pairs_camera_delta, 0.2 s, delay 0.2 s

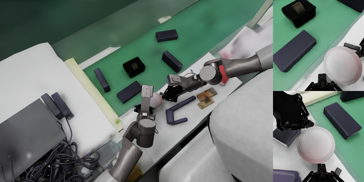R 137 36 870, -69 41 60, -13 -88 45, 0. L 38 69 843, 6 -30 95, 99 11 -3, 0. Camera 841, 0 -46 -89

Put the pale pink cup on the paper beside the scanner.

R: position x=-1 y=+12 z=+13 rotation rx=-0.5 ry=-0.9 rz=-0.7 | L: position x=+15 y=+17 z=+18 rotation rx=-0.5 ry=+0.7 rz=-0.6
